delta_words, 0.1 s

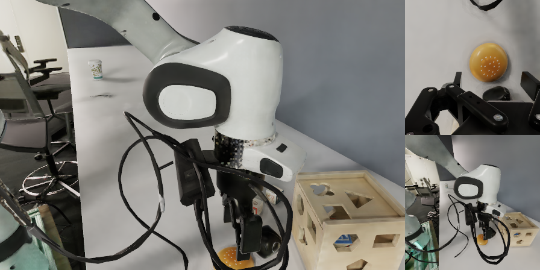R 44 383 356, -4 100 -1, -18 0 98, 82. Camera 458, -2 45 90, 100 4 0

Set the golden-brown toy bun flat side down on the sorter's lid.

R left 1 down 2 away 4 tipaway 1 ccw 2 tipright 2 close 1
